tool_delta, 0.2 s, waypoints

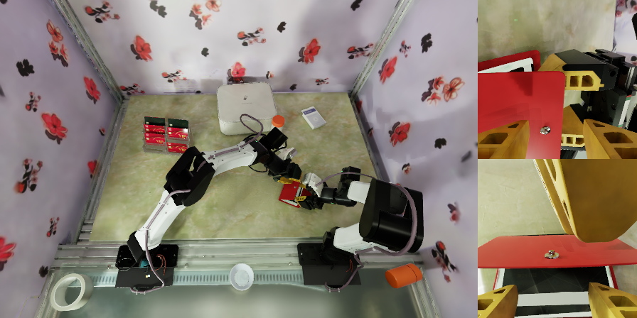R 232 826 333, -75 57 34, 41 0 91, 50. L 205 781 364, 74 59 -32, 54 -81 -22, 38. Camera 851, 0 86 50, 100 0 0

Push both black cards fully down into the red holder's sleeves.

R502500498501499500499 L500500500500500500501
